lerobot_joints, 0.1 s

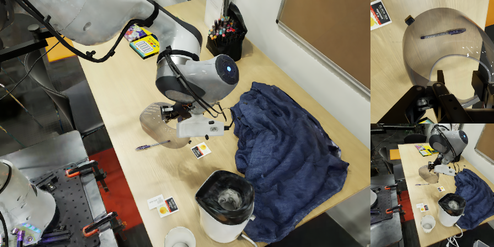R joints 7 15 -14 -125 34 119 -105, 492 39 226, -19 45 -87, -93 20 30, 42. Camera 261 -475 904, 30 55 -78, 88 -47 0
{"j1.pos": 7.5, "j2.pos": 15.2, "j3.pos": -14.3, "j4.pos": -124.9, "j5.pos": 34.0, "j6.pos": 119.1, "j7.pos": -104.6, "grip.pos": 48}

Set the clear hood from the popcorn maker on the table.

{"j1.pos": 10.6, "j2.pos": 14.3, "j3.pos": -11.6, "j4.pos": -130.1, "j5.pos": 36.9, "j6.pos": 126.6, "j7.pos": -102.6, "grip.pos": 72}
